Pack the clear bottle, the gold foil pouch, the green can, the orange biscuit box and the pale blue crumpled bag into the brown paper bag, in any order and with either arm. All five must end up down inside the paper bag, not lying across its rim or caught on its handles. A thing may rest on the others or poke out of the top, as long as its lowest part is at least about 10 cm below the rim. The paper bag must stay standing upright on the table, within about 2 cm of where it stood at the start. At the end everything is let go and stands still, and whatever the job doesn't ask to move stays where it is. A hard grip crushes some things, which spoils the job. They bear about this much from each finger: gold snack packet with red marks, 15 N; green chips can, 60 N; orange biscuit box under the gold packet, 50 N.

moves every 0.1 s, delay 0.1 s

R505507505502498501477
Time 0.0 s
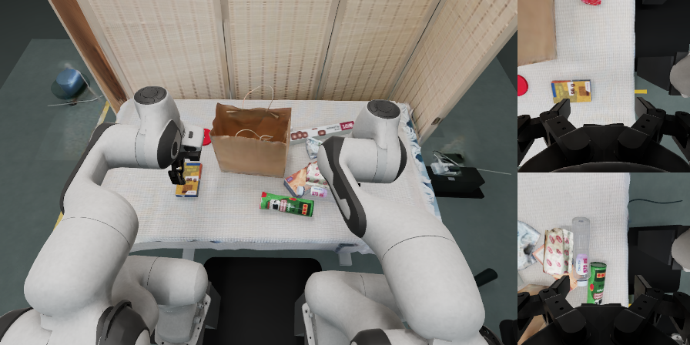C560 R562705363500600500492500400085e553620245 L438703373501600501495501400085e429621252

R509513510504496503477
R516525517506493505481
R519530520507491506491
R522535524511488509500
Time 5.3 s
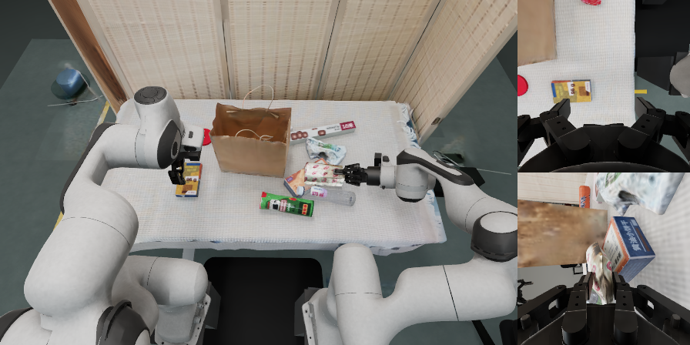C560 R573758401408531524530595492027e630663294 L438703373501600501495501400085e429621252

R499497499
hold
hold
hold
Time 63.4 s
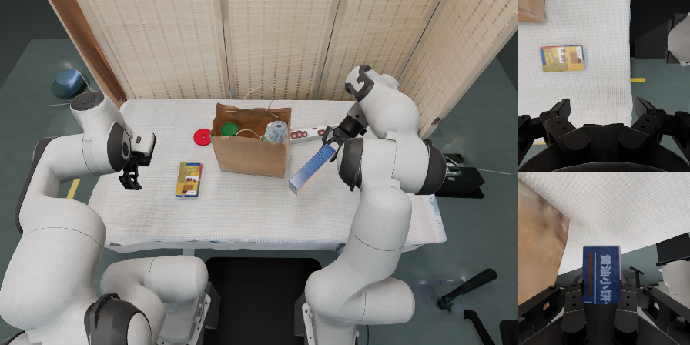C560 R557730404442562448571507430038e566637336 L406703369502600501495501400085e430623250

R467453495510496494490
R463448495511496493490
R464449495511496493490
R465452496511496494490
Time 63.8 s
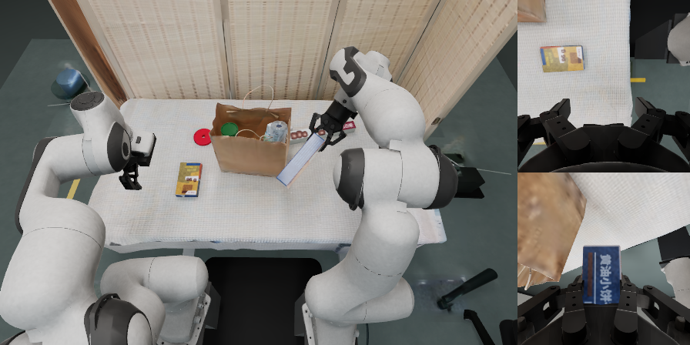C560 R543710403451574455576511436038e559624321 L406703369502600501495501400085e430623250

R466452495511496495490
R465451497511496494490
R465451497511496494490
R465451498511496494490
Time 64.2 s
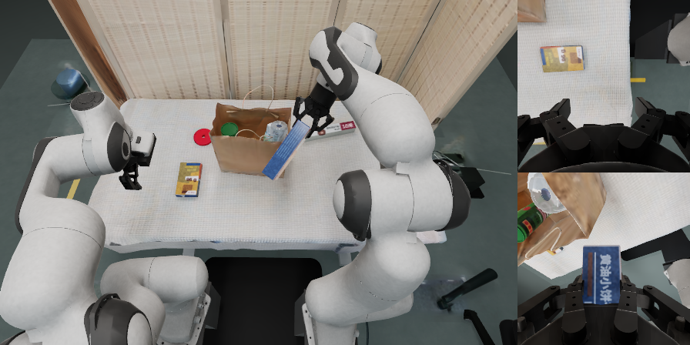C560 R528689401460585464581514443038e556617307 L406703369502600501495501400085e430623250

R465451499511496494490
R466457504513495493490
R466463508514494492490
R468476518517493491490
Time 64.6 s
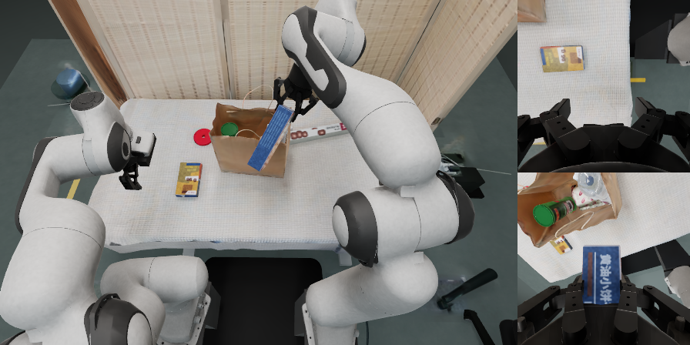C560 R513669401471593478586515452038e553615299 L406703369502600501495501400085e430623250

R470484525518493490490
R471495533521492489490
R470501537522491488490
R471505540523491488490
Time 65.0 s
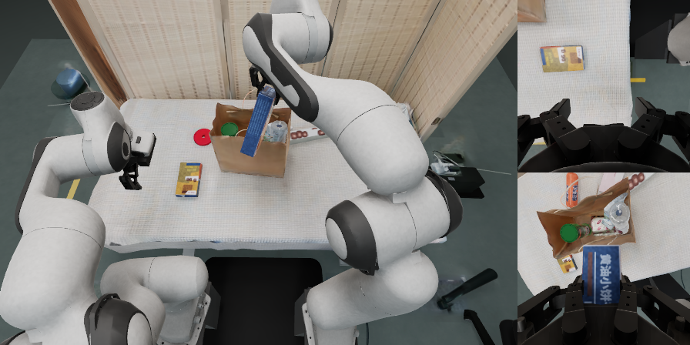C560 R501663411488599502593512466038e549615298 L406703369502600501495501400085e430623250

R473505540523491488490
R476506536521492489490
R478506532519493490490
R484510524514495493490
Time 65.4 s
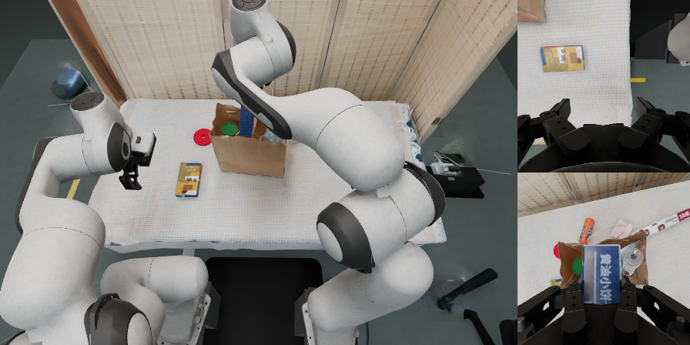C560 R490665426502595532598504482038e546616300 L406703369502600501495501400085e430623250

R489511517510497496490
R496513508504498498490
R498513504
R499528501500500501490
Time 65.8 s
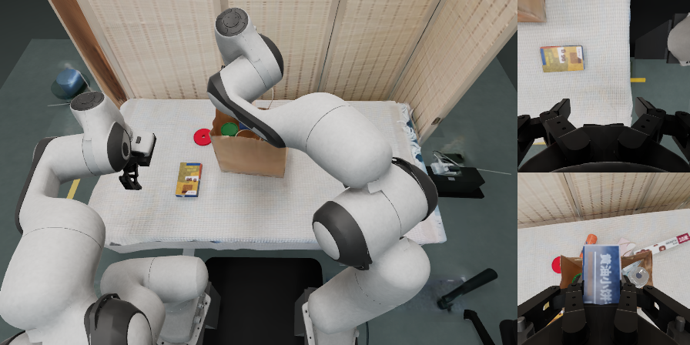C560 R487670432506590543599500486038e544617302 L406703369502600501495501400085e430623250

R499541502
R500551502
R499547503501500501490
R499543503
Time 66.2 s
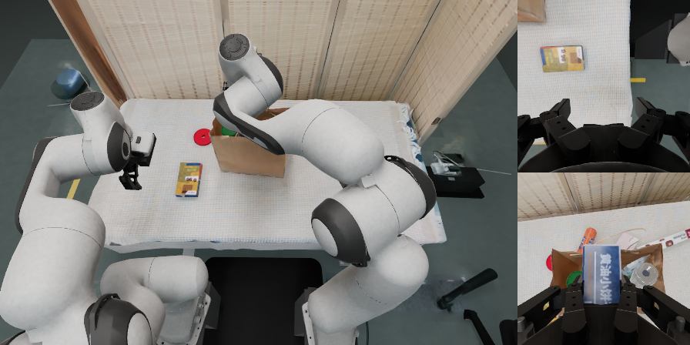C560 R487687432506591542599500486038e544617304 L406703369502600501495501400085e430623250

R500544502501500502490
R500546502
R499546502
R499541503
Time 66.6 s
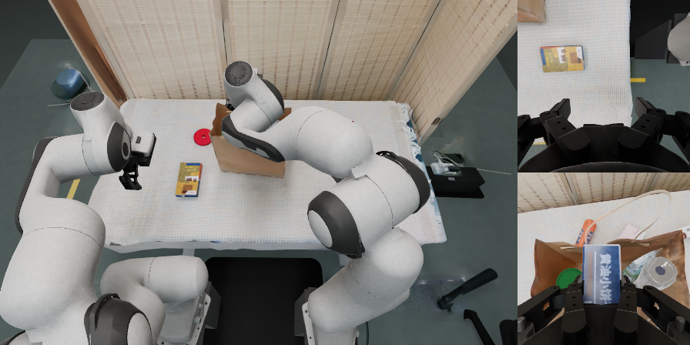C560 R487706432505591542599502485038e543619307 L406703369502600501495501400085e430623250

R499537503501500502490
R500529502
R500524501
R499519502
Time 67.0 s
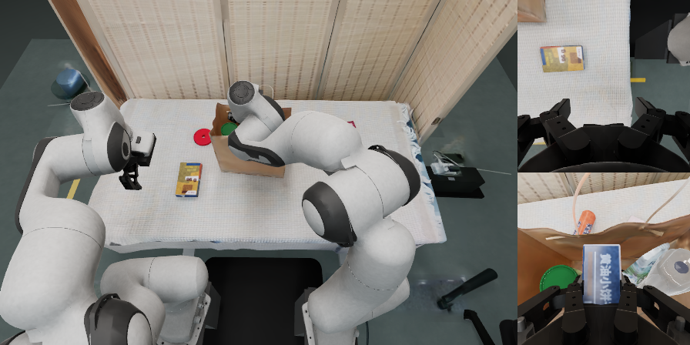C560 R487720432503591542599503485038e541621313 L406703369502600501495501400085e430623250

R499517502
R499509502
R499502501
R499498501
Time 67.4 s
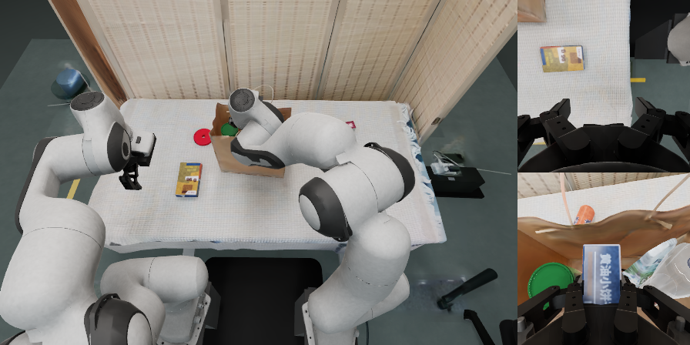C560 R487726432503590543599504485038e540623315 L406703369502600501495501400085e430623250

hold
hold
hold
hold
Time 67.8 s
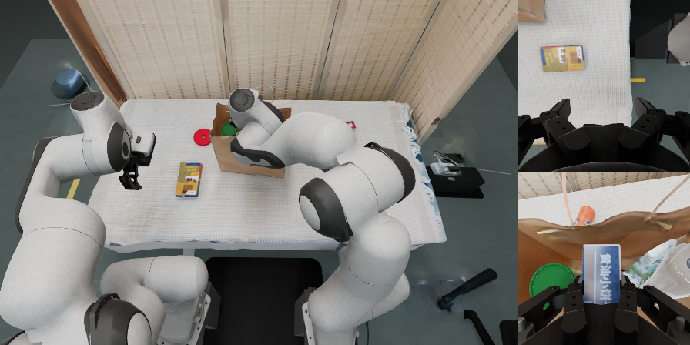C560 R487726432503590543599504485038e540622315 L406703369502600501495501400085e430623250

R499500501501500501516
R500500501501500501516
R500500500500500500516
R500500500500500500510
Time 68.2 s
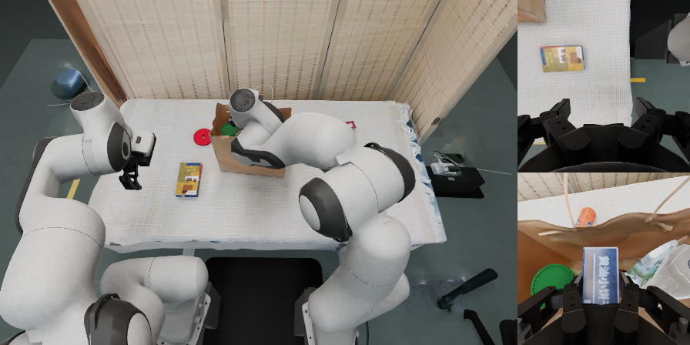C560 R487725433502590544599504485049e540622315 L406703369502600501495501400085e430623250

hold
hold
R500483496
R500466493
